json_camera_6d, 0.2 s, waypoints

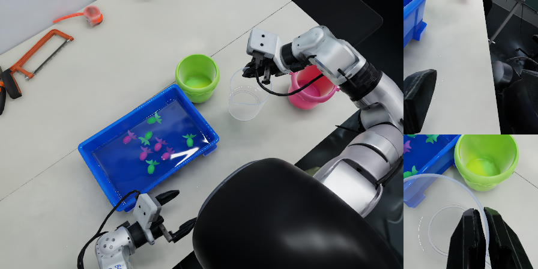R 104 -144 632, -66 12 74, 18 -93 32, 8. L -39 161 613, 81 -40 43, 59 53 -60, 80. Camera 726, 0 -31 -95
{"right": {"position": [0.104, -0.144, 0.632], "rotation": [-0.727, -0.345, -0.594, 0.183, -0.931, 0.317], "gripper": 0.008}, "left": {"position": [-0.039, 0.161, 0.613], "rotation": [-0.012, -0.744, -0.668, 0.592, 0.533, -0.605], "gripper": 0.080}}

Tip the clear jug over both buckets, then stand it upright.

{"right": {"position": [0.102, -0.144, 0.628], "rotation": [-0.717, -0.341, -0.608, 0.172, -0.932, 0.319], "gripper": 0.000}, "left": {"position": [-0.039, 0.161, 0.613], "rotation": [-0.012, -0.744, -0.668, 0.591, 0.533, -0.605], "gripper": 0.080}}
